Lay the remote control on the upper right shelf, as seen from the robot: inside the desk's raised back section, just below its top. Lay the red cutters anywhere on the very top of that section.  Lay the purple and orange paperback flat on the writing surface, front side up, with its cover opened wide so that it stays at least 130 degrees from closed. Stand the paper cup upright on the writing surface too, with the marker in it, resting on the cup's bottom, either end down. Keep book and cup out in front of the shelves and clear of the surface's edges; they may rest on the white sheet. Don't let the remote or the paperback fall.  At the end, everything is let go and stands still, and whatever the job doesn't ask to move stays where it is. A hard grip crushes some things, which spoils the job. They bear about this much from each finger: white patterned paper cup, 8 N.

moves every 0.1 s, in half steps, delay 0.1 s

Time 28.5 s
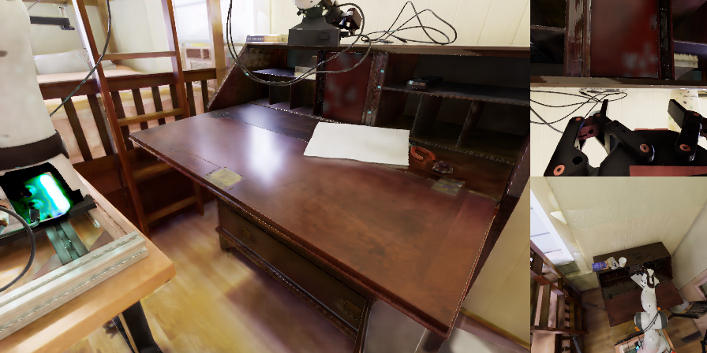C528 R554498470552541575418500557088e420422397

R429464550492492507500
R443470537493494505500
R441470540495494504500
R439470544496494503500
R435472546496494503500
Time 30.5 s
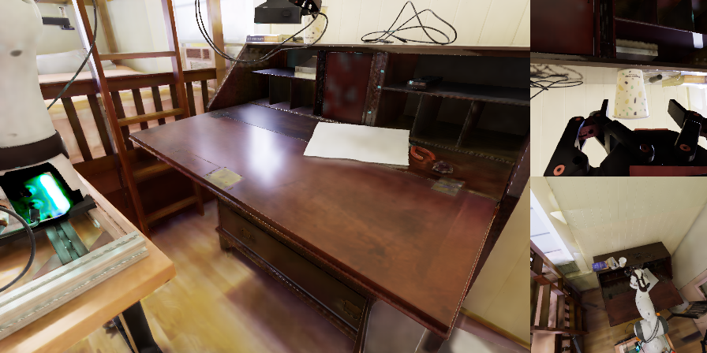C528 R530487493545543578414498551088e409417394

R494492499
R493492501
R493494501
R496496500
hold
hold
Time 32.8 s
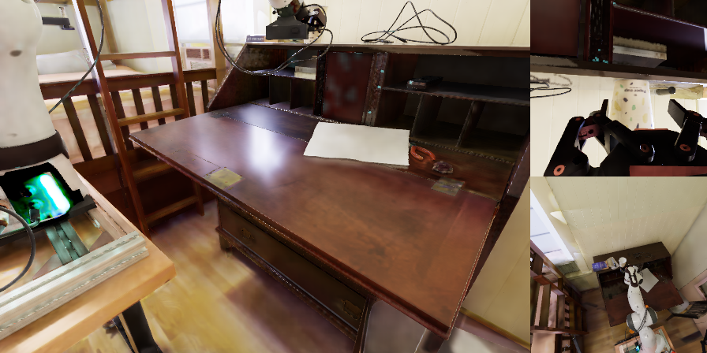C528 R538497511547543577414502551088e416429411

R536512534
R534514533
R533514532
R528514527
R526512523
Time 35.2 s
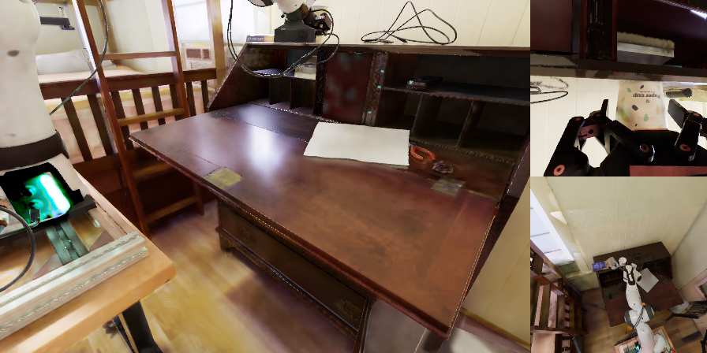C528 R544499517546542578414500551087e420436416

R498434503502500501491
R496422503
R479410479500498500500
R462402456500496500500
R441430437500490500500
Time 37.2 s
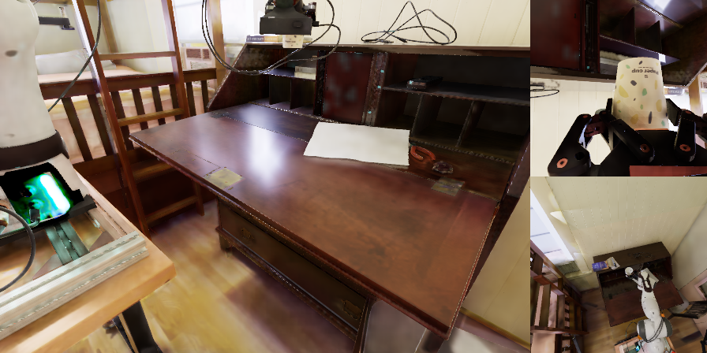C528 R522495485521544587403498525077e411416389

R509564455503492495500
R513568457503492495500
R516580451503492495500
R517566461503496495500
R519568458503496495500
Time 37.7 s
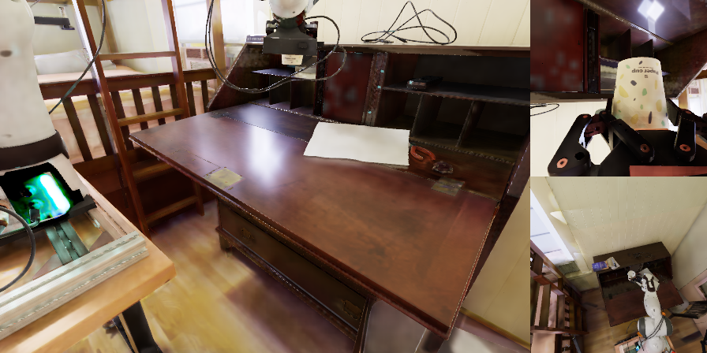C528 R521507476515544588402498518077e414417390

R519570458504494493500
R520578452504492493500
R520564461504496493500
R522568460504496493500
R521570459504496493500
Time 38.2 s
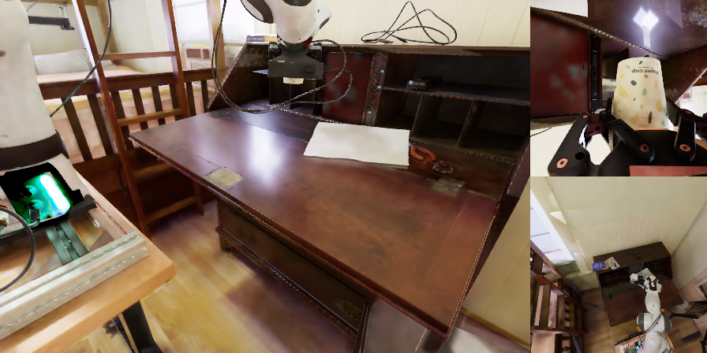C528 R522519468511544589401497513077e420421393

R522578453504494493500
R523564463504496493500
R524570470504498493500
R524578481505498491500
R525574489505498491500
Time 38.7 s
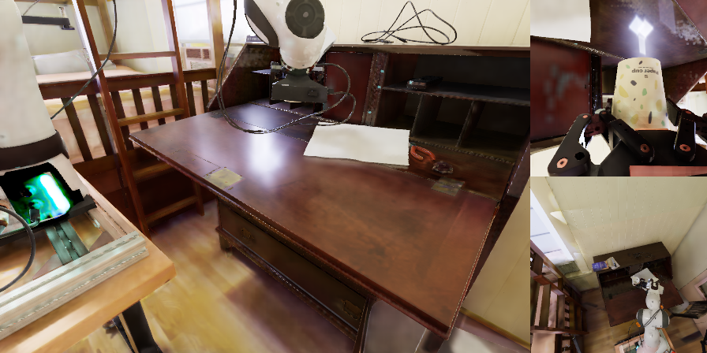C528 R522531460506544590400496509077e426426396

R526586494502500492500
R528588499502500492500
R527574506503502490500
R527568506503502490500
R527558506503502490500
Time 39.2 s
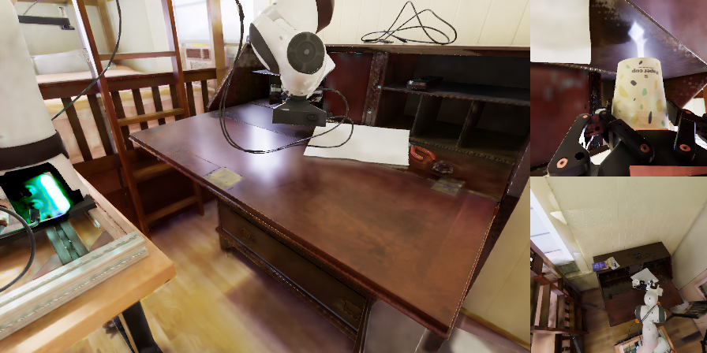C528 R522545458505544590400496508077e432432401

R528550504503502490500
R528534504505502491500
R527530501505502491500
R528526499505502491500
R527524497503502490500
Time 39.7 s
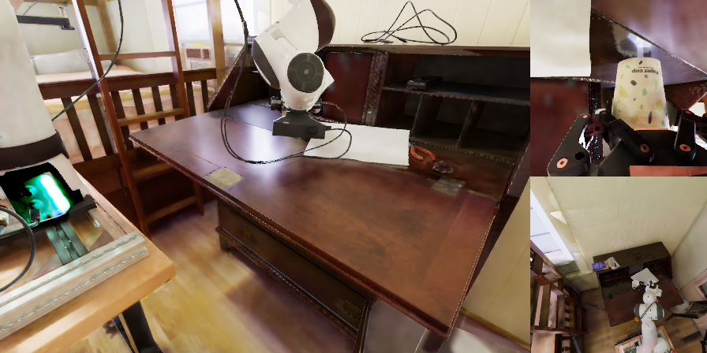C528 R522552458505544590400496507077e436437403

R526526498503504490500
R524526497503504490500
R523526499503504490500
R523522499503502490500
R523518499503502490500
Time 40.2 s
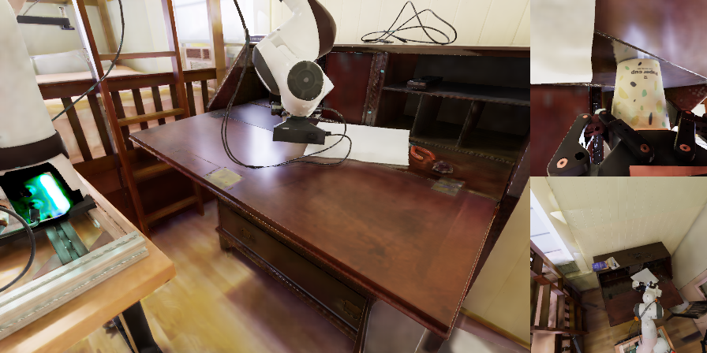C528 R522556458505544590400496508077e437439404

R525512500505502491500
R525508500505502491500
R524506502503504490500
R524506502503504490500
R520508502502502492500
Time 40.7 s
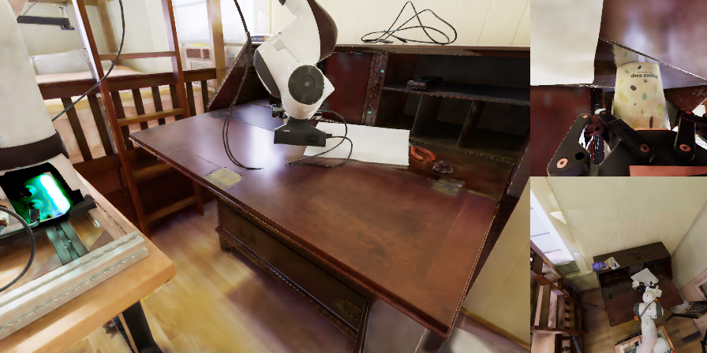C528 R523556457506543590400497508077e438440404

R512508500
R507504499
hold
hold
hold
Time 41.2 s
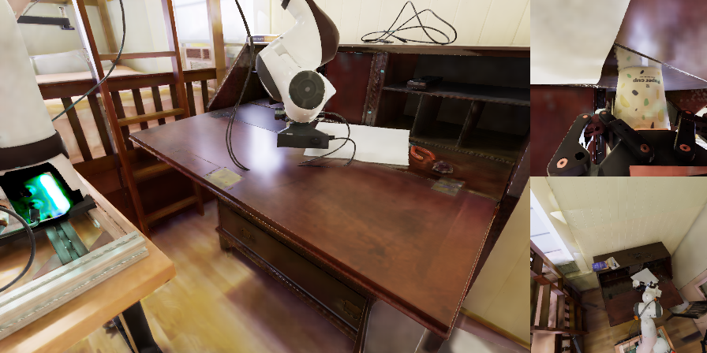C528 R525558458507542590400500508077e439442405

hold
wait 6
R498498499500500500511
R498498499500500500511
R497498501500500500509
hold
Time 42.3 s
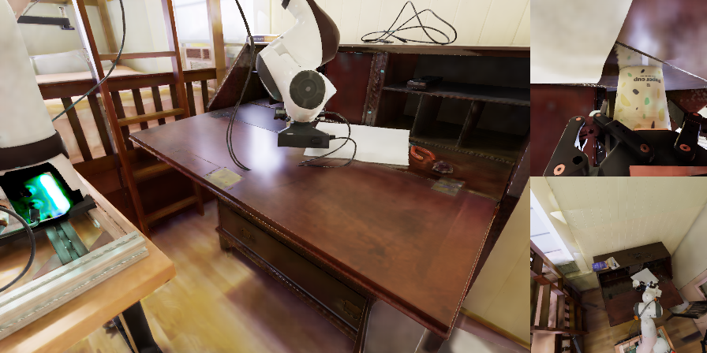C528 R525558458507542590400500508088e439442405

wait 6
R495498481
R494498462
R493492434
R490484415
R487482420
R502478419497500501500
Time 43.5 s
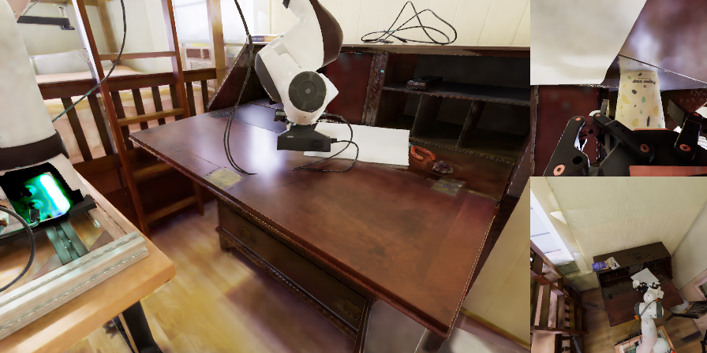C528 R525557449509542590400500510088e440441403

R517478420495502502500
R523480430495502502500
R541484438491504504500
R558490445489506508500
R573494451486508508500
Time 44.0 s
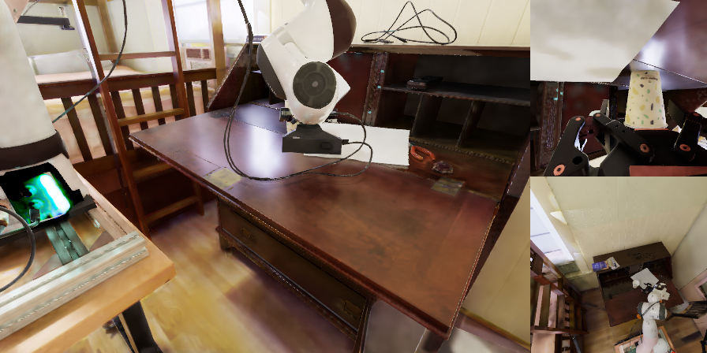C528 R530553436513544589401501514088e441439399

R584498453483508509500
R592508450481510510500
R597518449478510511500
R600524448478510511500
R602526449478510511500
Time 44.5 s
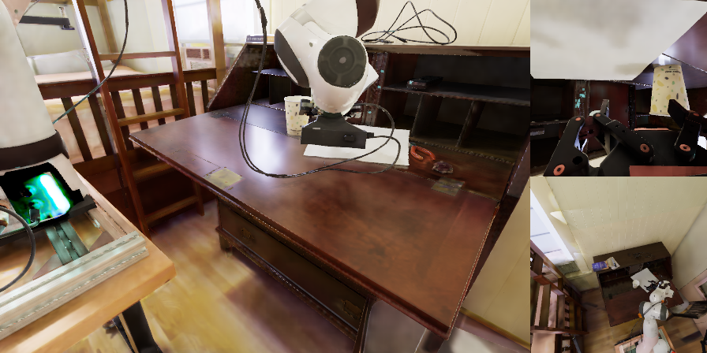C528 R544548427519548586402500521088e443440396

R603528447478512511500
R603528447478512511500
R604526445476512510500
R603526447476512510500
R605524446476512510500
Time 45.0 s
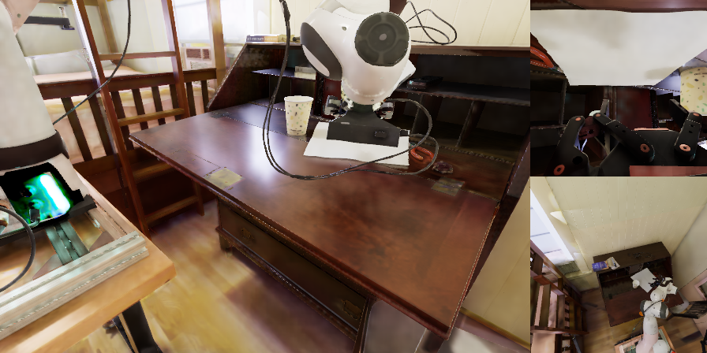C528 R559547418524555580404499529088e448446395

R607524447478512511500
R607524447478512511500
R608526446478512511500
R608526446476514510500
R603526450476514510500
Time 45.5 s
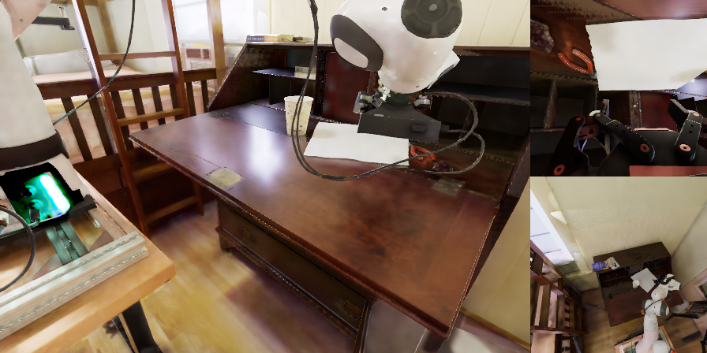C528 R575546409528562573407499536088e454453393

R583526462481510510500
R573526467482508508500
R567526471483508506500
R562524470485508506500
R558524473485508506500
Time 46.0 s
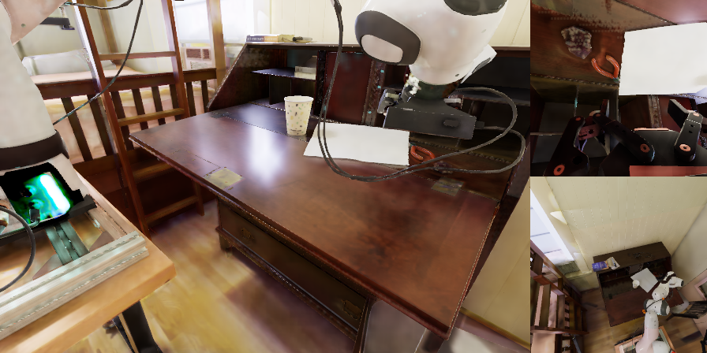C528 R587546404530567568409499541088e459461389

R553522475485506506500
R547522478486506504500
R543522480488506505500
R540522481488506505500
R538520480488506505500
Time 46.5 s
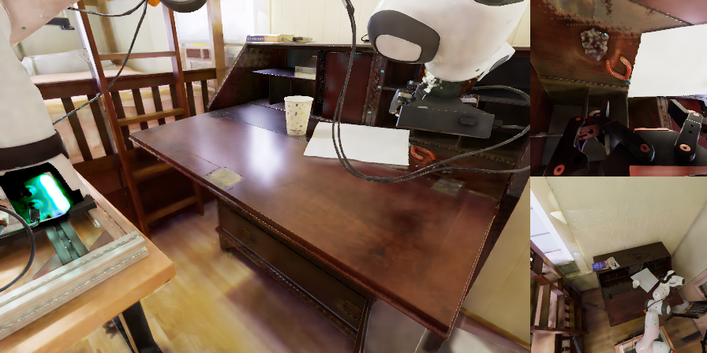C528 R592546401531569565410499543088e461465387

R538520480488506505500
R532520483489506503500
R527520488489504503500
R522520489490504501500
R521520491492504502500
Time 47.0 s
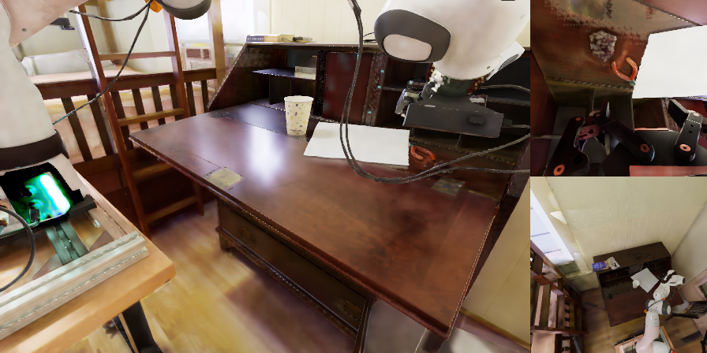C528 R594546399531570564410499544088e462468385

R519520490492504502500
R519518490492504502500
R517514494492502502500
R516506500
R511498504
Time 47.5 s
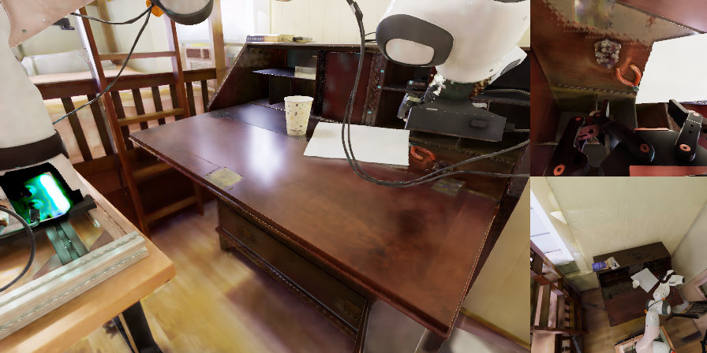C528 R596549398531573561411499546088e463470385

R507494504
R502494501
R500496500
hold
hold
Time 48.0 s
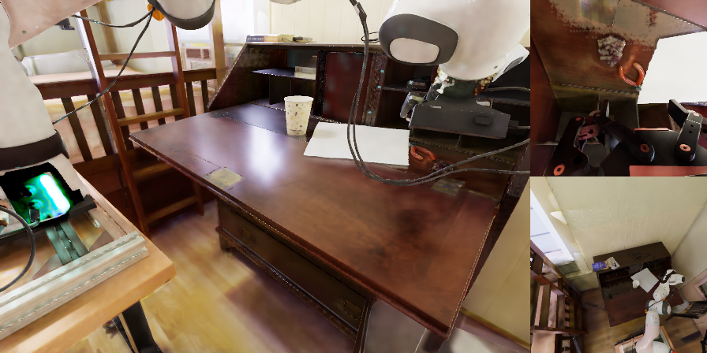C528 R597548398531573560411500546088e464472384

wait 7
R505524516502500501482
R514548533502502501482
R520564546501502498485
R526560544501502498494
R528554541
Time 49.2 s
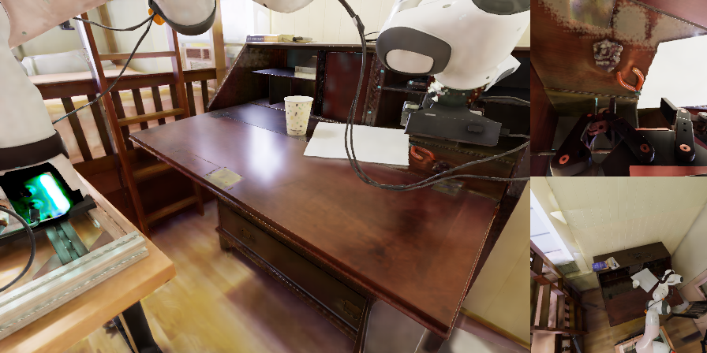C528 R597554401530574560411499546070e464475384

R529542534
R530534528505502496500
R530526524506502497500
R527522522507502495500
R524514518507502495500
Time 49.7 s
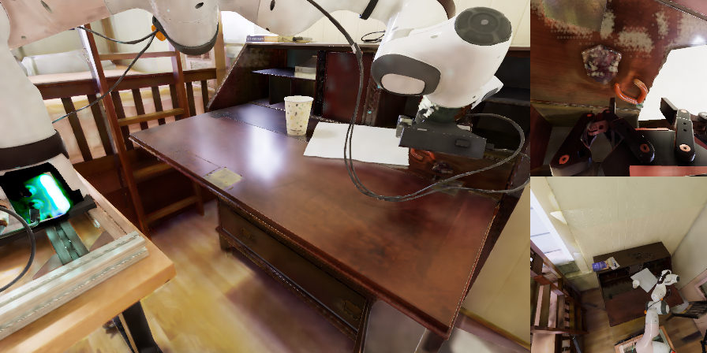C528 R599563406530575559411499546070e465483383

R522512514507502495500
R522510514507502495500
R522510514507502495500
R519512515507502495500
R519508515507502495500
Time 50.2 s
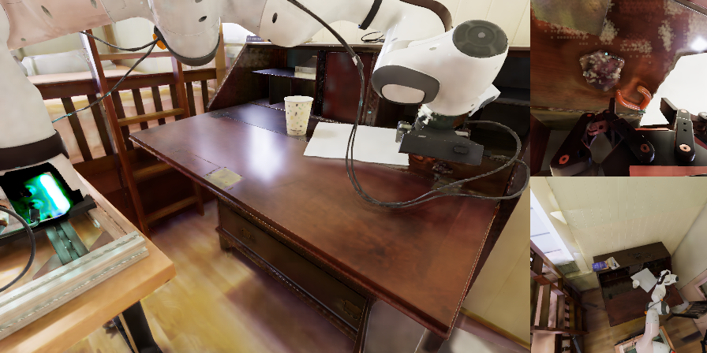C528 R600566407529575559411499546070e466488382

R518504512507502495500
R517498511507502495500
R516494509507504495500
R516494509507504495500
R516494509507504495500
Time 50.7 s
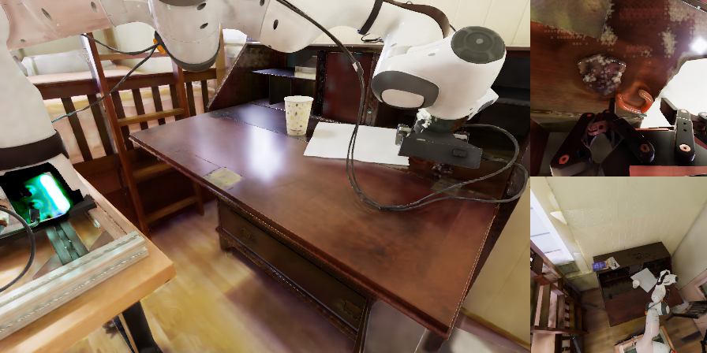C528 R601568408530575559411499546070e466490381

R511496509506502497500
R507498504
R503498502
hold
hold
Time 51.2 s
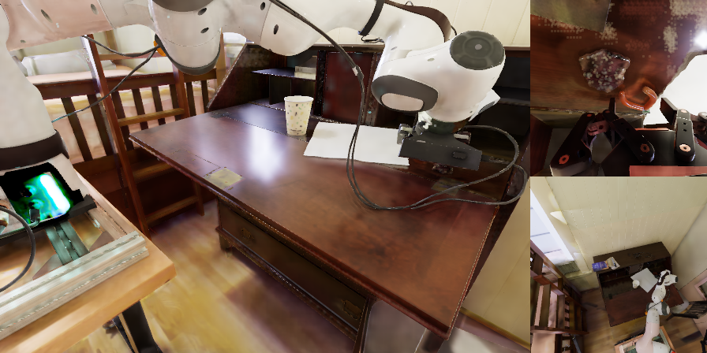C528 R603567409532573561412499547070e467491380

hold
hold
hold
hold
R498500499497500501460
R498502499497500501460
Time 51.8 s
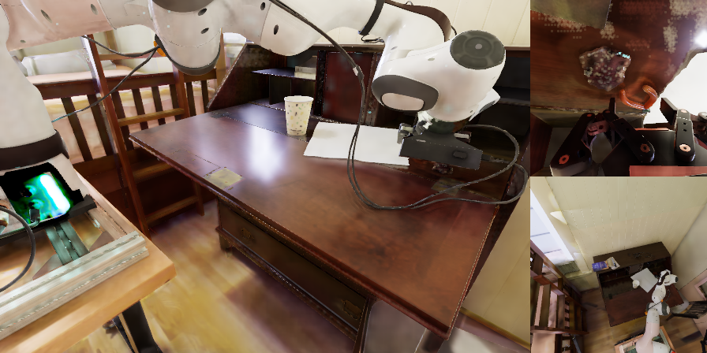C528 R603567409532573561412500547068e467491379

R498502499497500501460
R498502499497500501460
R498502499499500502460
R498502499499500502460
R498502499497500501460
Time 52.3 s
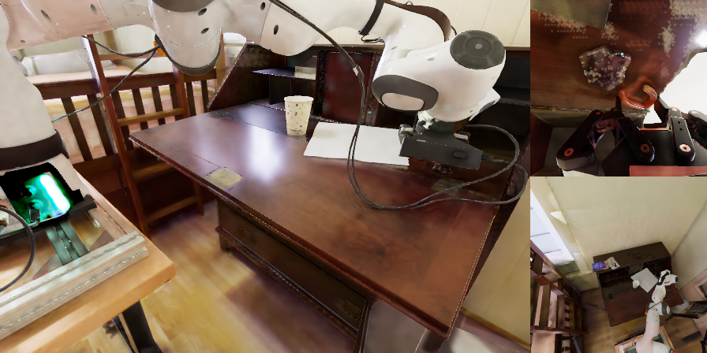C528 R603567409532573561412500547053e467491379

hold
hold
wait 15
R497456485
R494412469
R481368476
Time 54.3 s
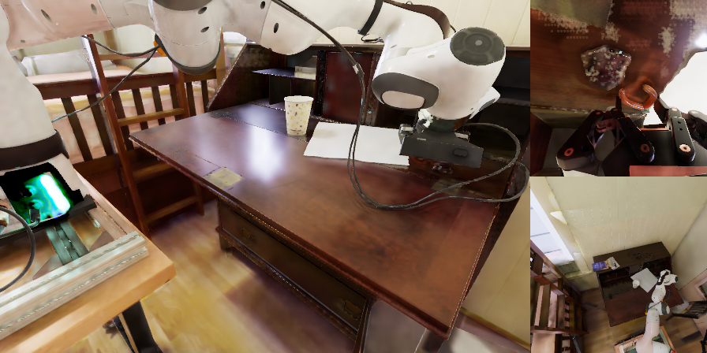C528 R603566408532574559412501547053e466489380

R466332495506504501490
R463362514508500502490
R438370541510502503490
R420380558509504505490
R407376569508508507490
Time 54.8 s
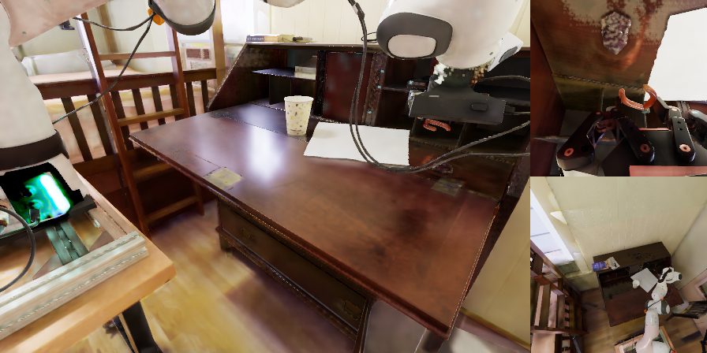C528 R601545405535576555413503550053e463472387

R399362574507510504490
R421392557508508502490
R417394555510508503490
R415394551509510505490
R410382555507512504490
